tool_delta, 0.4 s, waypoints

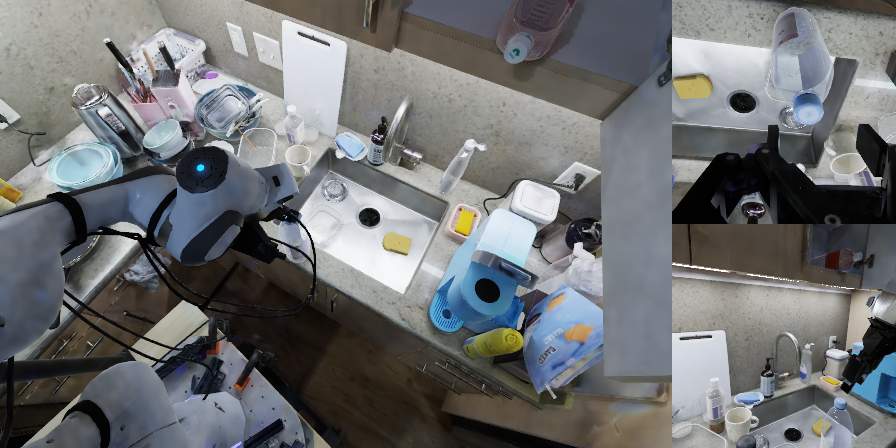R -128 660 362, 14 94 32, -92 1 39, 62. Camera 971, 1 89 45, 100 -1 0

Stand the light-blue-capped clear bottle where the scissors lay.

R499499571500500501499
